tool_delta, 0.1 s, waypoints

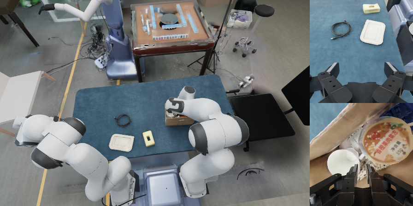R 137 1110 547, -17 98 -2, 81 13 -57, 17. L -596 1037 387, 70 71 9, 13 0 -99, 85. Camera 1233, -2 86 50, 100 3 0

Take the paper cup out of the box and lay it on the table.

R502492505503500499501 L500500499500499500501
